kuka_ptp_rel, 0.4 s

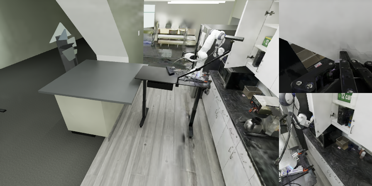R joints 10 14 35 -137 -91 112 -36, 507 218 492, 77 -49 -42, -54 -84 0, 0. Camera -323 -2318 1355, -24 81 -54, 96 28 0

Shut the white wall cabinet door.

PTP_REL {A1 -3.95, A2 -1.82, A3 -3.17, A4 -1.78, A5 -6.84, A6 5.71, A7 0.41}
GRIP(0.0)
